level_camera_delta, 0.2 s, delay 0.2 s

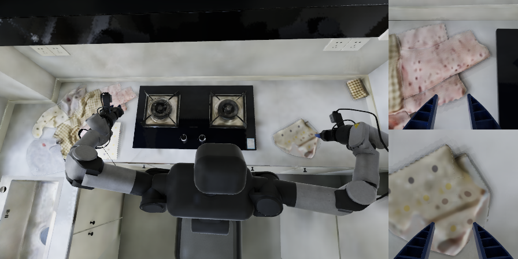R 598 1064 269, -9 96 28, 100 8 5, 44. L -536 1057 462, -12 70 70, 99 8 9, 33. Camera 1196, -7 96 28, 100 7 0

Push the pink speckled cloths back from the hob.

R500500500500500500501 L538511532503499494501
